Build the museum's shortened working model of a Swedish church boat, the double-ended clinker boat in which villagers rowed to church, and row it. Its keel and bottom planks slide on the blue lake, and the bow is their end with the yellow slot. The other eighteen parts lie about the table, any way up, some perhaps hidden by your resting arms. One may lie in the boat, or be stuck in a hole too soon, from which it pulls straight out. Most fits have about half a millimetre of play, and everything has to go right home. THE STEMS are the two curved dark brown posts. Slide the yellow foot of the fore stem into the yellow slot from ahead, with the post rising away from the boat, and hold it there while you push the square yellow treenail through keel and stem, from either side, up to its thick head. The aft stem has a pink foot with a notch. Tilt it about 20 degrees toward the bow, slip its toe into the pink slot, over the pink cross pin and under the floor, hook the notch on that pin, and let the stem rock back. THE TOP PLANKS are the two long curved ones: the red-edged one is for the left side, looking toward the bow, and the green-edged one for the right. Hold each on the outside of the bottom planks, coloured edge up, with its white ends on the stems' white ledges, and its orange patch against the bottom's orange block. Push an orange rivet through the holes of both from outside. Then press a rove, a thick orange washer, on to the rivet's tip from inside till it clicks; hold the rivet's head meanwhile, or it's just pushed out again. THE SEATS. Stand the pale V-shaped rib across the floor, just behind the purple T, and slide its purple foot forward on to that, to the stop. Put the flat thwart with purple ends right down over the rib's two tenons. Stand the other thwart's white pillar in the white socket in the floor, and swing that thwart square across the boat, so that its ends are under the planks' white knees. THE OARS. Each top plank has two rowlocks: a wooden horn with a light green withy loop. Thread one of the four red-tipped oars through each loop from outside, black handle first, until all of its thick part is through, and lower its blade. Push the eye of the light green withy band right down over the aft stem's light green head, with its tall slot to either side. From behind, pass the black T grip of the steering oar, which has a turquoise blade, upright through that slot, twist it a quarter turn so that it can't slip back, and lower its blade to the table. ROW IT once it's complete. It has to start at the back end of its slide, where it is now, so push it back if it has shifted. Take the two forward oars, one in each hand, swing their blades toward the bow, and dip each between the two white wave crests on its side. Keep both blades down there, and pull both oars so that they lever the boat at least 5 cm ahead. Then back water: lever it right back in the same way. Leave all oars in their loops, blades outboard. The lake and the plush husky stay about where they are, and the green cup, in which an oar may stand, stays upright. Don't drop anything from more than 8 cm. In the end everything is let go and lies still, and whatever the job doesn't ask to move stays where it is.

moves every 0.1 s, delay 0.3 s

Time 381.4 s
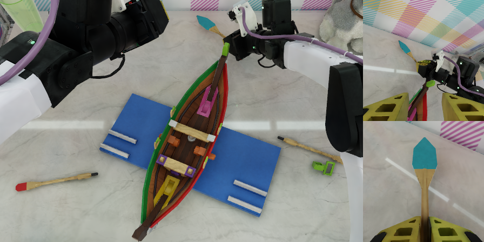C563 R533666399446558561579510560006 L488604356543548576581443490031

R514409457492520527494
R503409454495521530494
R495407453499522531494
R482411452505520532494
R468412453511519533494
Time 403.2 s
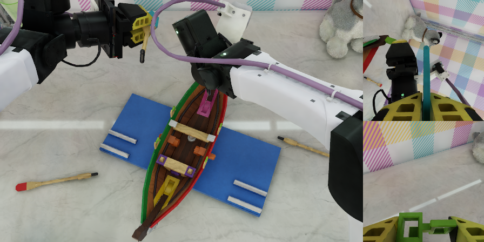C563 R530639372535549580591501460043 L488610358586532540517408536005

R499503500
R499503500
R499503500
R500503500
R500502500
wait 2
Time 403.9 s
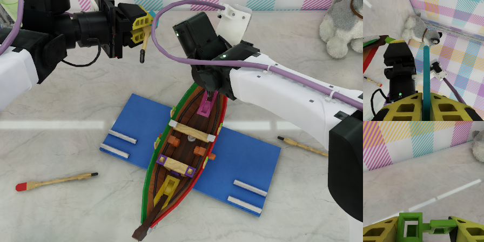C563 R530640371535549580591501459043 L488610358586532540517408536005

hold
R499503500
R499505501500499501490
R499507500
R500508500
R499504500
R499502501
hold
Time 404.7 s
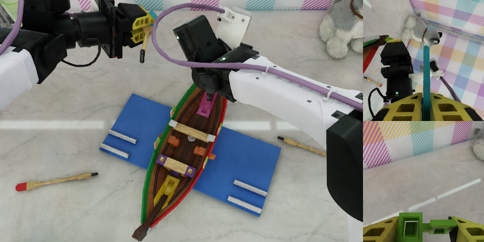C563 R530642371535549580592501460043 L488610358586532540517408536005

hold
R499503501
R499506501
R499509501
R500511501
R500511501
R500509501
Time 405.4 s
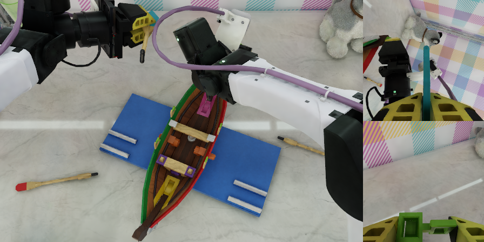C563 R530643371534549580592502460043 L488610358586532540517408536005

R500505501
R500505500
R500506500
R501507500
R501505500
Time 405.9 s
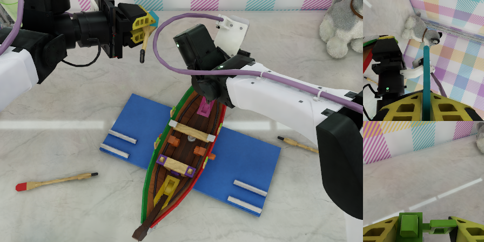C563 R530647371534549580592502460043 L488610358586532540517408536005

R501503500
hold
hold
hold
hold
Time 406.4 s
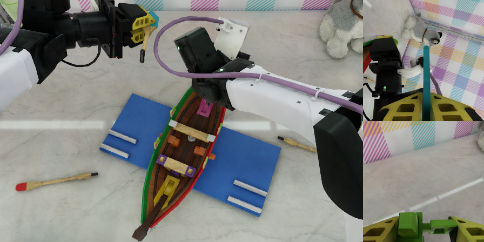C563 R530648371534549580592502460043 L488610358586532540517408536005

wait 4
R500501499499500499515
R500501500499500499515
R500501500499500499514
hold
R500498500
R501497500
R500497500
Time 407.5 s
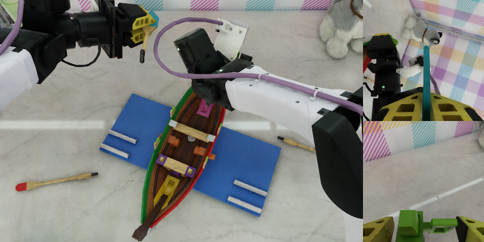C563 R530649371533550580592502460057 L488610358586532540517408536005

R500497500
R500496501
R500496501
R500496502
R499495502
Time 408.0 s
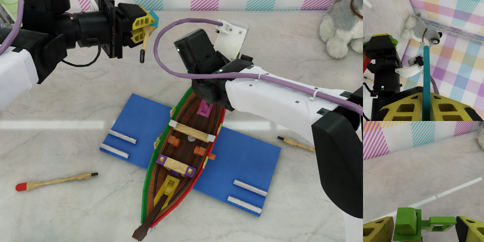C563 R530650371534550580592501460057 L488610358586532540517408536005

R499495502
R499496501
hold
hold
hold
R497495491
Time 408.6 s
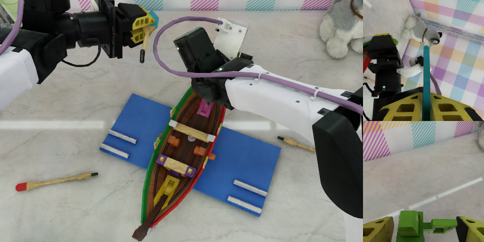C563 R530649371534550580592501460057 L488610358586532540517408536005

R492491482499499500500
R483484477497490502500
R475476474497481505500
R474464474498469508500
R471454476501459510500
R468450479506453510500
R465449481511450509500
R468451483516451507471
